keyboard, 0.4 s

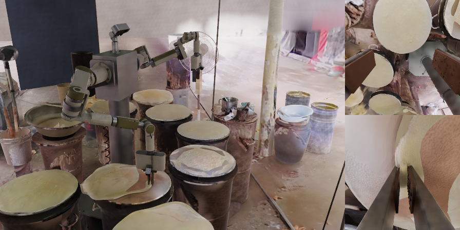R -111 861 1351, 0 100 1, -98 0 20, 9. L 167 499 2125, 1 100 1, -33 1 -94, 84. Camera 916, 0 34 94, 100 0 0

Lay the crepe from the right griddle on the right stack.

R> a3 r41 w1 j1 x9
